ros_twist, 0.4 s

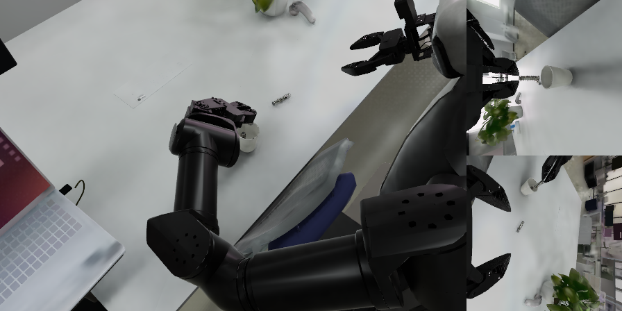R 370 -332 216, 76 23 -60, 28 -96 -2, 92. L 478 -43 164, 2 -80 -60, 100 3 0, 10. Camera 100 469 936, 35 -41 -85, -76 -65 0

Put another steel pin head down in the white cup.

right_twist: {linear: {x: 0.000, y: 0.000, z: 0.000}, angular: {x: 0.00, y: 0.00, z: 0.00}}
right_gripper: {position: 0.092}
left_twist: {linear: {x: -0.003, y: -0.004, z: -0.124}, angular: {x: -0.01, y: -0.01, z: -0.01}}
left_gripper: {position: 0.000}
